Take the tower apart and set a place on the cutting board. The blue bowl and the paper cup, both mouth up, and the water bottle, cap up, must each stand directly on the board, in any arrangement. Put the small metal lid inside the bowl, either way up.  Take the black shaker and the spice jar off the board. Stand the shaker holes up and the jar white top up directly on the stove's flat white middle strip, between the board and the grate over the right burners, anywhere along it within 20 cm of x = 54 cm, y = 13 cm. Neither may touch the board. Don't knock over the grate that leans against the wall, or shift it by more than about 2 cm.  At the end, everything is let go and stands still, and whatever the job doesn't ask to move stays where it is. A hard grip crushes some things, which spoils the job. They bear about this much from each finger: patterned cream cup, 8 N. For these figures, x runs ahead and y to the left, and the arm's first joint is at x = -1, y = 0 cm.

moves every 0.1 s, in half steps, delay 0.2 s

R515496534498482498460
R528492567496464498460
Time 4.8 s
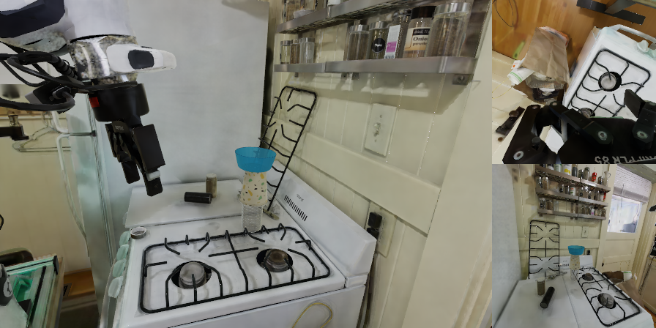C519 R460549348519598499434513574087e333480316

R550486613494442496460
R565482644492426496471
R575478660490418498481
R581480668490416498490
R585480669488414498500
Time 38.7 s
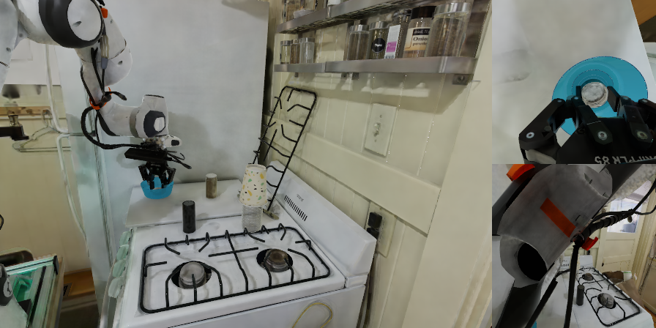C519 R421613482498600500402498520042e405479386

R502498502500504496510
R500498502500502496510
hold
hold
hold
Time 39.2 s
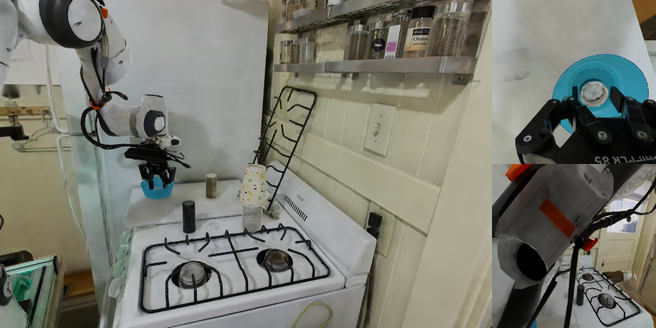C519 R421612482500600500402500521052e405479386

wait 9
R500468500
R500438500
R516408496504502498518
R530388487506506498518
R569398476516512498515
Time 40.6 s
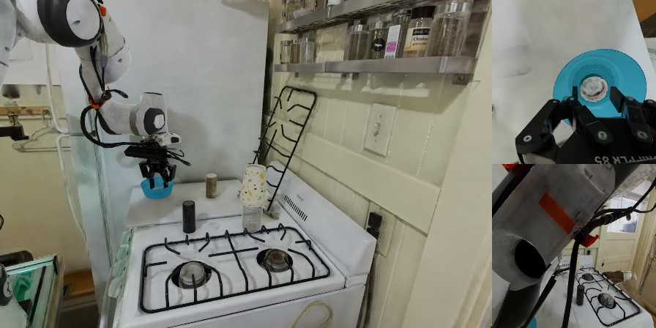C519 R422608484502600502402501522055e404477384

R607416465524518495506
R635438456532520493500
R647454451536522491500
R647464451538522489500
R643468456538522489500
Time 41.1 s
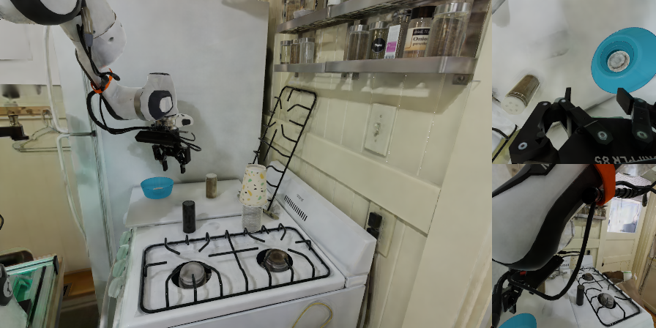C519 R443592483509598517406503534070e402471375

R623476460534518491500
R607484465530514491500
R563492474520508495500
R527498481510504498500
R504500488
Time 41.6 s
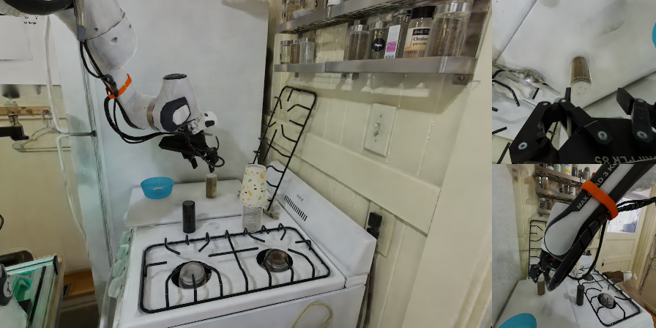C519 R469587478521591536412502547070e405470370

R494500492
R494500492
R494502492
R494500492
R494500492
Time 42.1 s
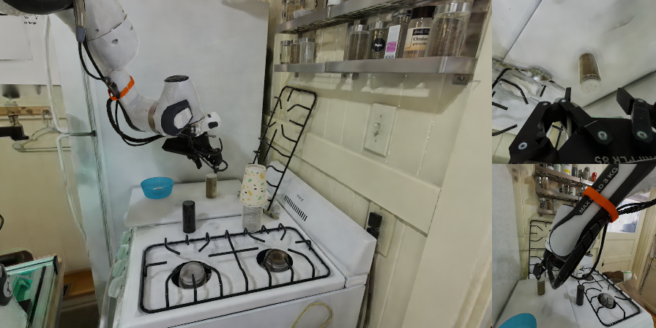C519 R469588478521590537412501547070e406470370

R496498494
R498496496
R500496498
hold
hold
